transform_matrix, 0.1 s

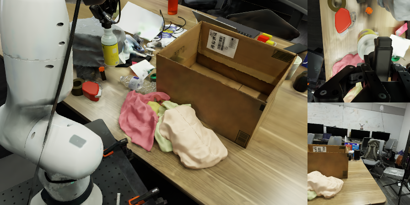R 345 529 352, -3 -2 -100, 92 39 -3, 30. Camera 41 -386 845, 35 61 -71, 87 -50 0
matrix: -0.388 0.921 -0.026 0.345 0.921 0.388 -0.020 0.529 -0.008 -0.031 -0.999 0.352; gripper: 0.030

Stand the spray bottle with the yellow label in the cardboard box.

matrix: -0.374 0.927 0.001 0.373 0.927 0.374 0.001 0.516 0.001 0.001 -1.000 0.425; gripper: 0.000
